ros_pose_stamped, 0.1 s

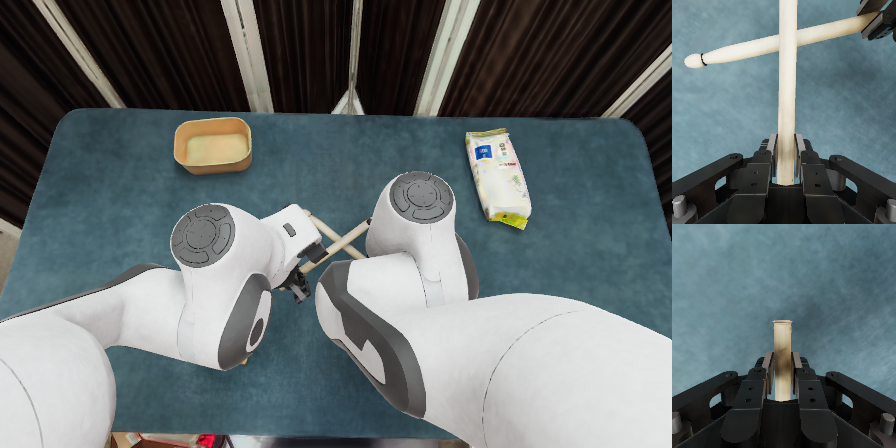R 418 -153 109, 1 2 -100, -77 64 1, 16. L 411 1 124, 14 -20 -97, -81 -59 1, 14. Camera 223 -67 837, 37 0 -93, 1 -100 1
right_pose: {position: {x: 0.4180, y: -0.1531, z: 0.1086}, orientation: {x: -0.423, y: 0.906, z: 0.007, w: 0.009}}
right_gripper: {position: 0.0157}
left_pose: {position: {x: 0.4106, y: 0.0013, z: 0.1238}, orientation: {x: 0.886, y: -0.448, z: 0.107, w: 0.059}}
left_gripper: {position: 0.0144}

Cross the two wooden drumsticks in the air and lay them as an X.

right_pose: {position: {x: 0.4198, y: -0.1501, z: 0.1046}, orientation: {x: -0.425, y: 0.905, z: 0.003, w: 0.005}}
right_gripper: {position: 0.0000}
left_pose: {position: {x: 0.4133, y: -0.0044, z: 0.1121}, orientation: {x: 0.892, y: -0.433, z: 0.119, w: 0.056}}
left_gripper: {position: 0.0003}
